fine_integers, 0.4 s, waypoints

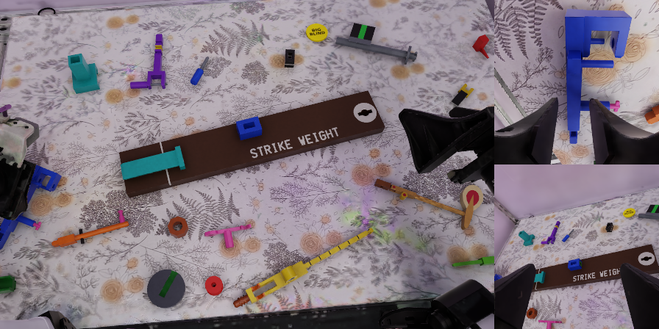R 214 -222 352, 97 26 -3, 22 -88 -42, 86. L 268 419 54, 40 -6 -92, -40 -91 -11, 31. Camera -47 19 813, 42 -2 -91, -7 -100 -1
21414,-22161,35153,-19599,1716,-17910,8620,26805,41868,5393,-29764,6647,-6383,3073

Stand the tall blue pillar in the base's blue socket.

21414,-22162,35162,-19595,1717,-17912,8620,28462,41585,2648,-29621,6904,-6742,3054
